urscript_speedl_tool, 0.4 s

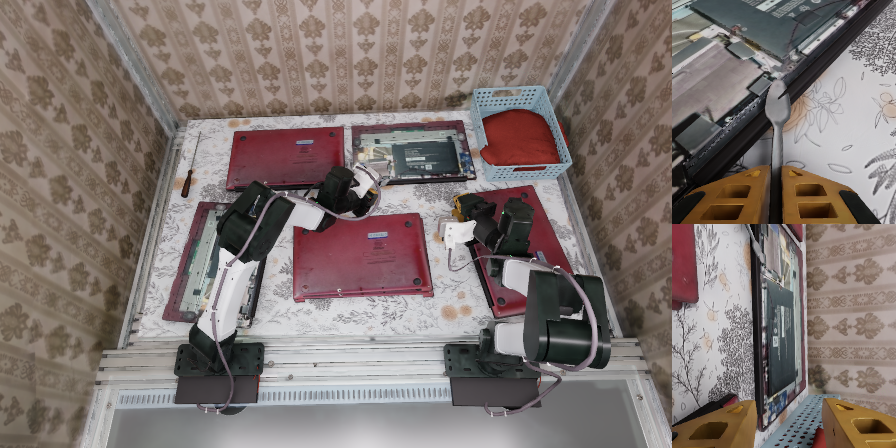R 248 857 518, -43 35 83, 0 -92 39, 31. L 50 964 633, 64 53 56, 66 0 -75, 6. Camera 976, -5 87 49, 100 5 0

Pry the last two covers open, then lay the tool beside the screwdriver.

speedl(in_tool([0.000, 0.000, 0.000, 0.00, 0.00, 0.00]), a=5) # right
rq_move(168) # right
speedl(in_tool([0.059, -0.020, -0.108, 0.29, -0.02, -0.27]), a=5) # left
rq_move(255) # left
